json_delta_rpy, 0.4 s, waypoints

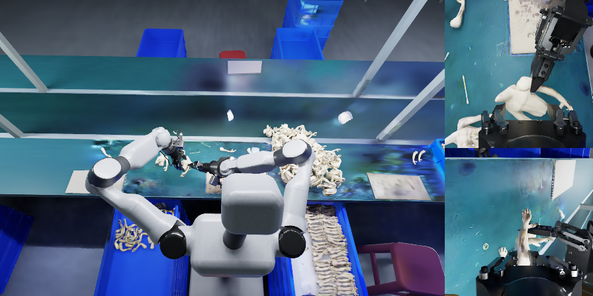R 459 228 113, 34 76 -55, 2 58 81, 18. L 472 261 93, 0 -28 -96, -100 5 -1, 66. Camera -167 40 1332, 52 0 -85, 2 -100 1

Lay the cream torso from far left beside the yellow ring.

{"right": {"position": {"x": 1.7, "y": -3.9, "z": -2.8}, "rotation": {"roll": 3.3, "pitch": 2.5, "yaw": 6.5}, "grip": 0.00}, "left": {"position": {"x": -3.8, "y": -5.9, "z": 1.8}, "rotation": {"roll": -0.8, "pitch": 0.5, "yaw": -0.7}, "grip": 0.30}}
